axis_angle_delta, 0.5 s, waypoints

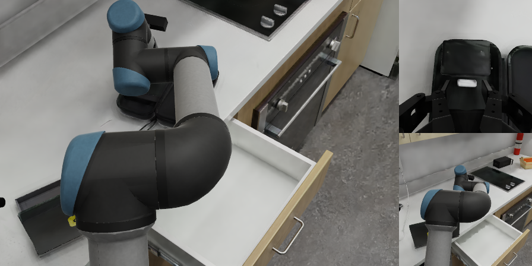R 857 140 43, 40 -13 -91, -31 -95 0, 46. Camera -118 38 952, 64 -1 -77, -2 -100 0

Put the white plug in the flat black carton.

position: 0.0 -0.1 -0.7; rotation: -0.82 0.56 -0.09 0.1
